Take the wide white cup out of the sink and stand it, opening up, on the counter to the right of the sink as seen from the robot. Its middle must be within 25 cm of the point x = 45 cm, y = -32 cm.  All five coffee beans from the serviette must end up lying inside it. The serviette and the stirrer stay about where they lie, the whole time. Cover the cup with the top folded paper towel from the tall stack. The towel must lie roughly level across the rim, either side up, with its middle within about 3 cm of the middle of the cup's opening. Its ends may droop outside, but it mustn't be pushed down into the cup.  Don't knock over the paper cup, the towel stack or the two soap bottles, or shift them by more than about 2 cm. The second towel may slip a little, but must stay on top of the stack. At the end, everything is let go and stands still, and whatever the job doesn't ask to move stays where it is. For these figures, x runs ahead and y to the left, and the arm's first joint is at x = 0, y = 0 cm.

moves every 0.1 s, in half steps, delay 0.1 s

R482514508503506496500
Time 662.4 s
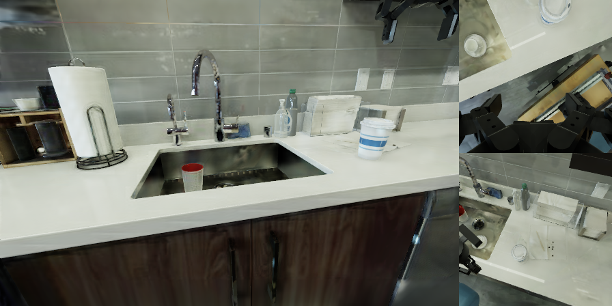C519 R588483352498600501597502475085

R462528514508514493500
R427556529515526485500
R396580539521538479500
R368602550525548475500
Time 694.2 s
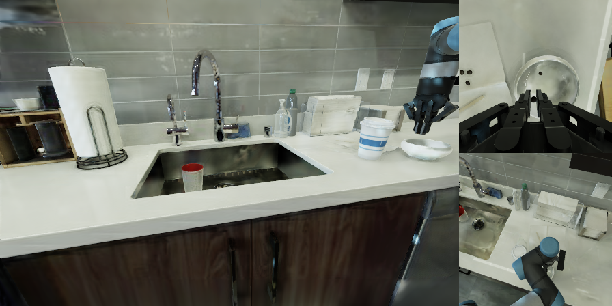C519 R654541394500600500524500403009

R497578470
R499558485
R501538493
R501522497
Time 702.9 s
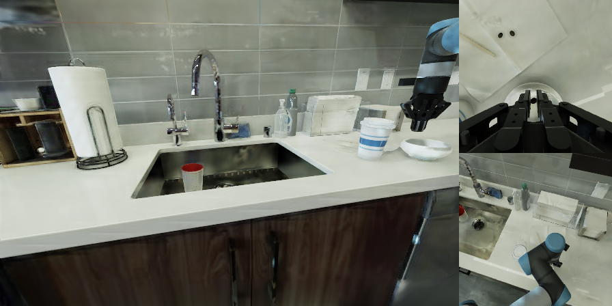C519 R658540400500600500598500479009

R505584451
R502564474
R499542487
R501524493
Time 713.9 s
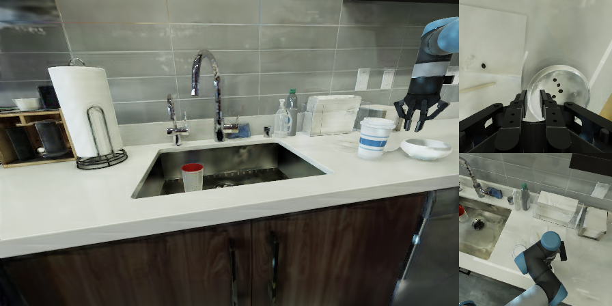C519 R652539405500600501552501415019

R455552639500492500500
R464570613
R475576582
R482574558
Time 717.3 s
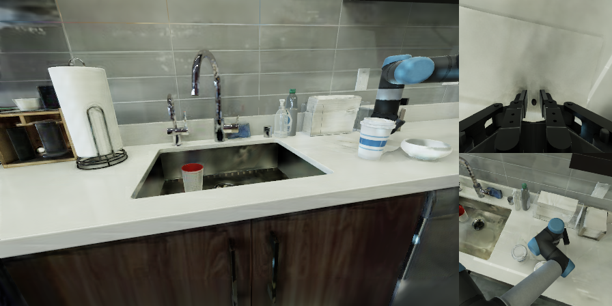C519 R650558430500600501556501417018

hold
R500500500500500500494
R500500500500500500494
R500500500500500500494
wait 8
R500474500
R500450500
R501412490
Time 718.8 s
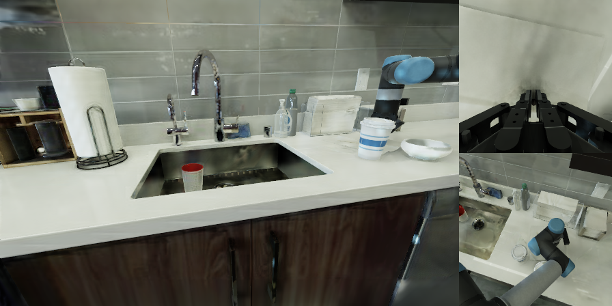C519 R650557429500600500556500417007

R505380479
R511382441
R518392404
R526422360
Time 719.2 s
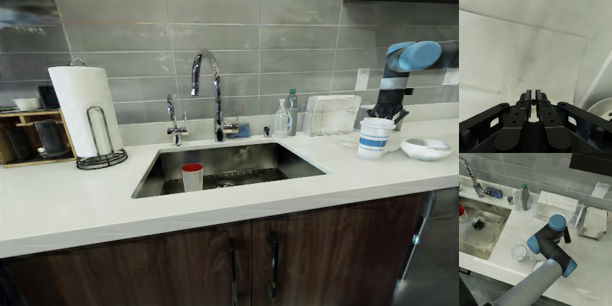C519 R650546426500600500556500417007

R530450326
R532480313
R531500312
R524536350
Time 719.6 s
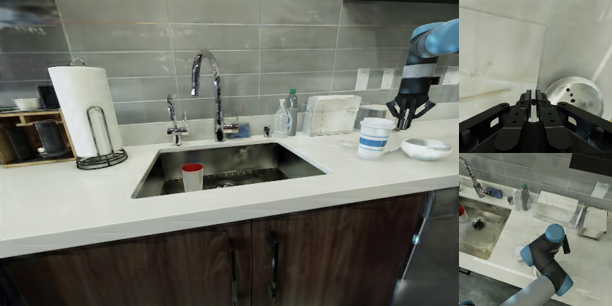C519 R654540408500600500556500417007

R517564386
R511576428
R505580459
R503558480
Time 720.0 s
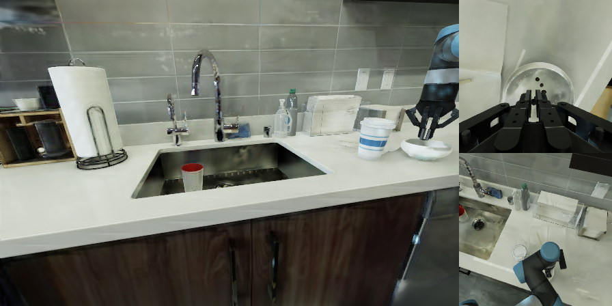C519 R656546392500600500556500417007

R501538490
R500520496
R499510498
hold
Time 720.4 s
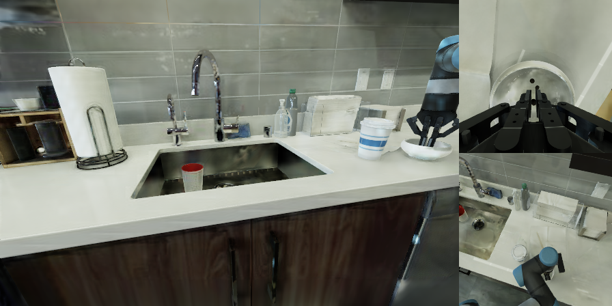C519 R657552390500600500556500417007

hold
hold
hold
hold
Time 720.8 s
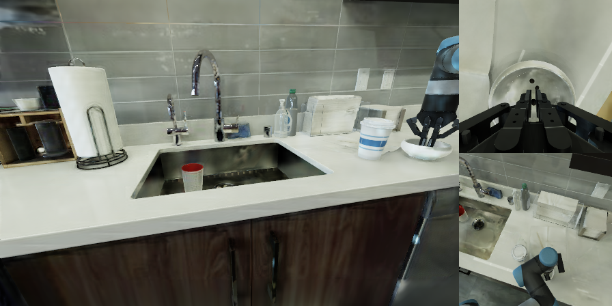C519 R656552390500600500556500417007

R500498500500500500514
R500498500500500500512
R500498500500500500512
R500498500500500500512
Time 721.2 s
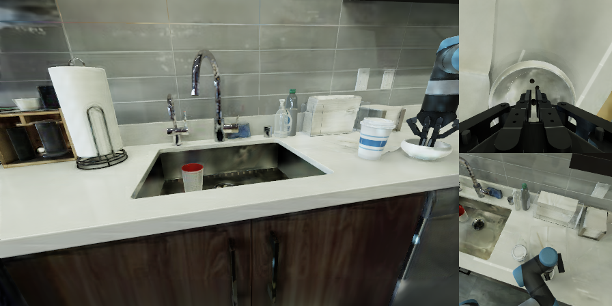C519 R656552390500600501556500417011

R500474500
R501450502
R498410513500502500500
R496378525502504499500
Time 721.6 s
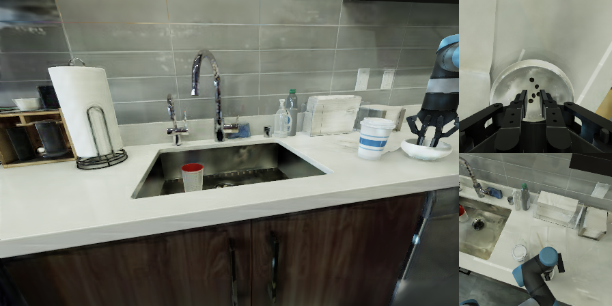C519 R656550390500600500556500417019

R485364561504510500513
R474362594505516502513
R463370632508522502525
R455380659509526504524
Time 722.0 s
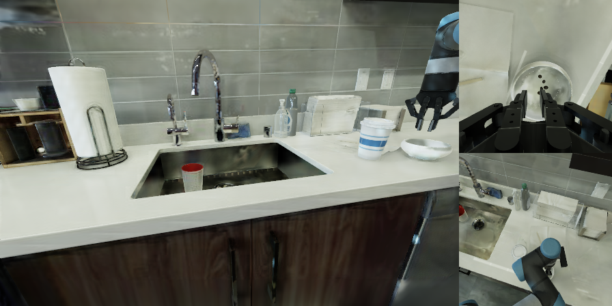C519 R655535396500600501553501415025

R451390676512528505525
R447396686512530505523
R447398689512530505525
R446400692512530505524
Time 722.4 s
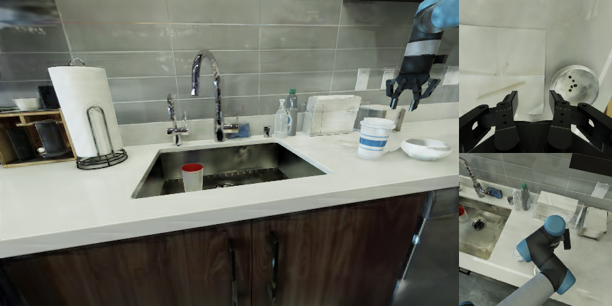C519 R650522416498600506542506410049

R445410695510530506525
R446418696510530506524
R450438692509528504518
R453454688509526504517
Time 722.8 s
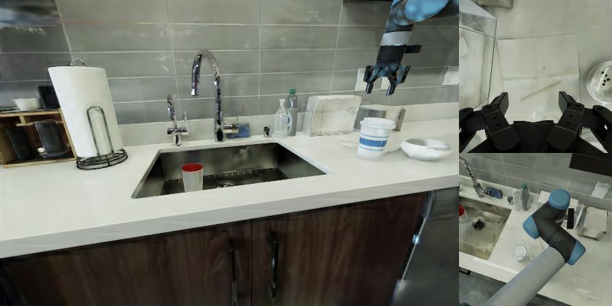C519 R644510439497599511530511405073

R459476682506522503506
R461492679505520502505
R465510672505516502500
R469522668503514501500
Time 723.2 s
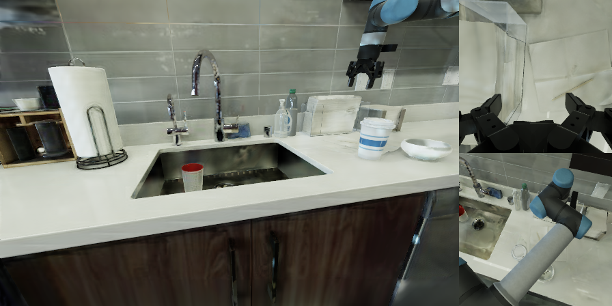C519 R639506462497599514521514403085

R473528642503512501500
R479528619502510499500
R485522581502506499500
R491516550
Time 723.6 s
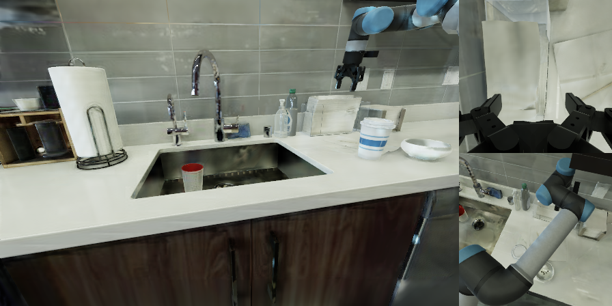C519 R636508479497599516515516402085

R495510528
R496506514
R497504506
R497504504
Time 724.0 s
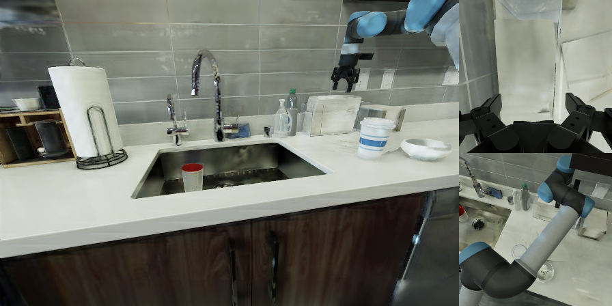C519 R635510484498599516514516402085

hold
hold
hold
hold
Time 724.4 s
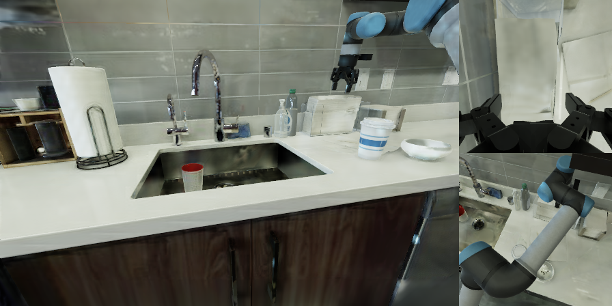C519 R635510484498599516514516402085

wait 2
R494502510496502500500
R487506521493502499500
R481512528491502500500
R477516533491502500500
R480518527493500499500
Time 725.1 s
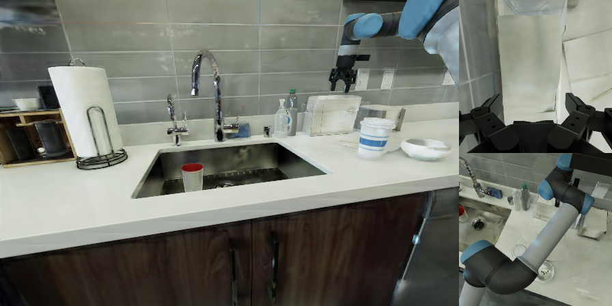C519 R634511486498599514514514402085

R484518520
R491520512
R494520506
R496516502
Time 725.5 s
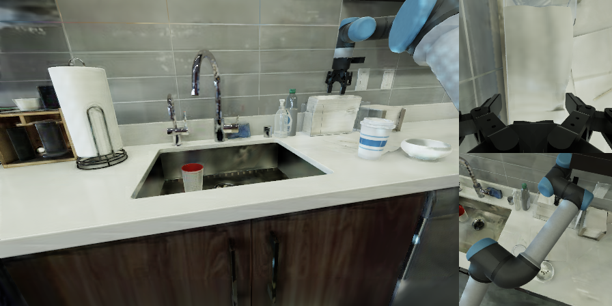C519 R632513489498599511514511402085

R498510501
R500510496
R500508488
R502508483
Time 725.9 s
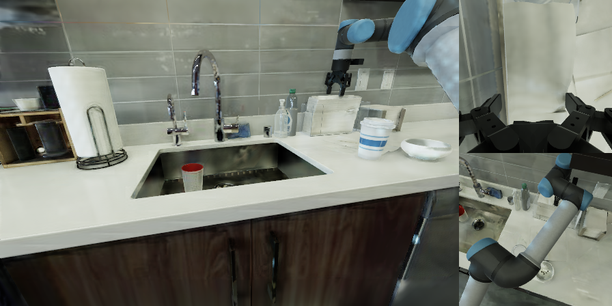C519 R632515489498599511514511402085

R502504478
R504500477
R505500477
R506496481
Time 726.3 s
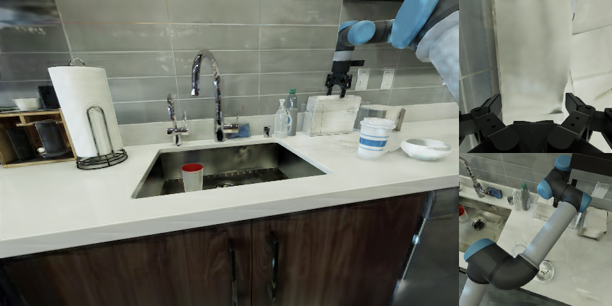C519 R631516487498599511514511402085

R506496485
R505496493505502502500
R504498500512502500500
R504502503512502500500
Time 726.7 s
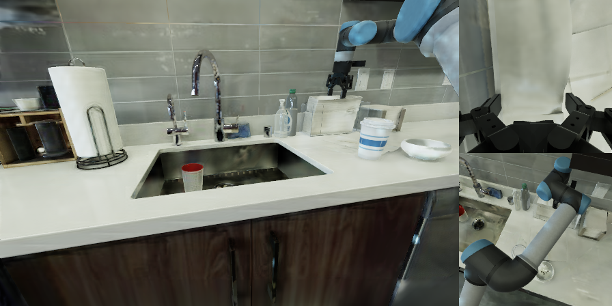C519 R631517486498599511514511402085

R504504503510500501500
R503502501507500501500
hold
R504496498503500501491
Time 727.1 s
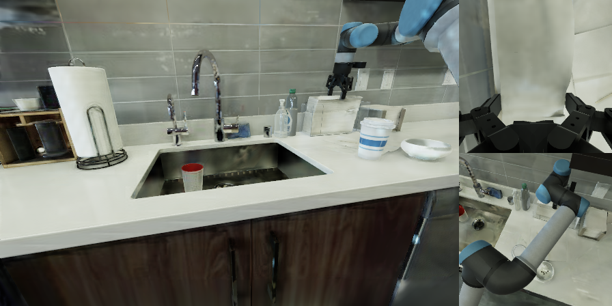C519 R631518486498599515514515402085

R504494498501500502491
R504494498501500502491
R504494498
R504496498
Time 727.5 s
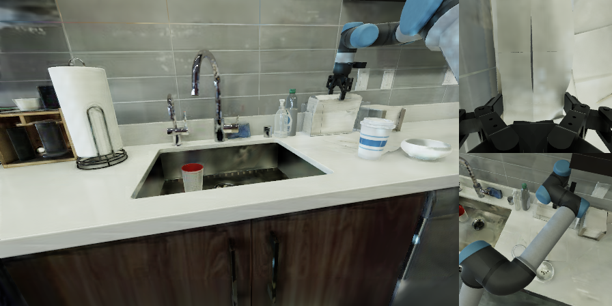C519 R631518486498599516514516402076

hold
hold
hold
hold
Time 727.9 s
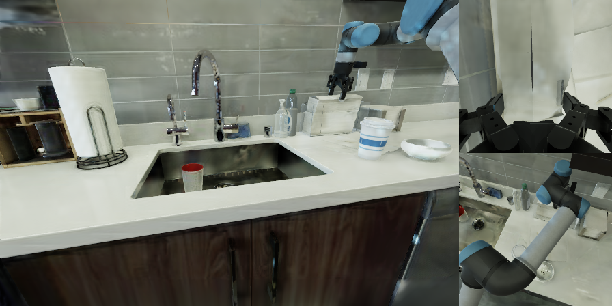C519 R632517486497599516514516402076

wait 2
R500498500
R500496500
R500490500500500500494
R500486500500500500494
R500476500502500499488
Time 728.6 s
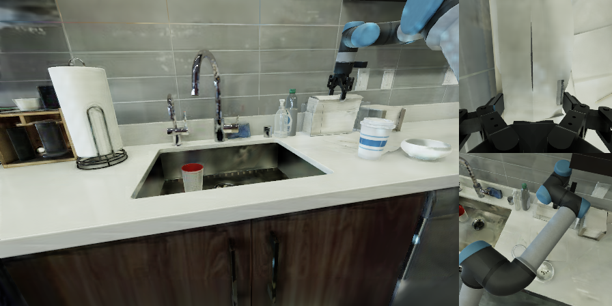C519 R632517486497599515514516402076

R499470503502500499488
R499466503502500499494
R499462503502500499494
R499464503
